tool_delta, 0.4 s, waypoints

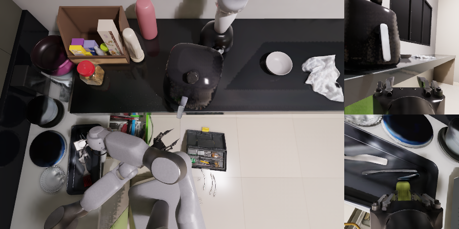R -463 946 72, -52 85 6, -35 -28 89, 24. L 17 858 89, 81 -2 58, 58 -5 -81, 57. Camera 863, 0 98 22, 100 0 0

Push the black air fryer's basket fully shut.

R500502494500500500522 L500500500500500500501
